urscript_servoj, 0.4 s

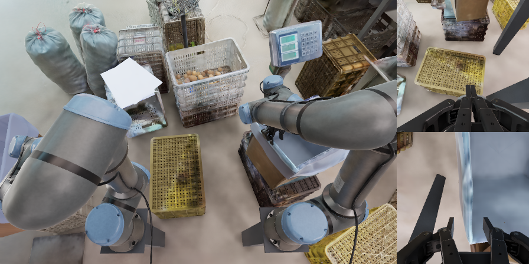R joints -72 -109 -122 -66 85 -8, 387 -347 760, -39 -23 -89, 45 -89 3, 48. L joints -19 -83 -139 -82 72 150, 261 408 834, 13 -60 -79, -96 -26 5, 2. Camera -81 3 1733, 47 1 -88, -1 -100 -2
servoj([-1.2624, -1.9026, -2.1289, -1.1442, 1.4793, -0.1432]) # right
rq_move(116) # right
servoj([-0.3303, -1.4488, -2.4321, -1.4229, 1.2534, 2.6160]) # left
rq_move(250) # left

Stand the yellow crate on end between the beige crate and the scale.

servoj([-1.2372, -1.8880, -2.1385, -1.1418, 1.4850, -0.0983]) # right
servoj([-0.3824, -1.5628, -2.4306, -1.3233, 1.2526, 2.5778]) # left
rq_move(251) # left
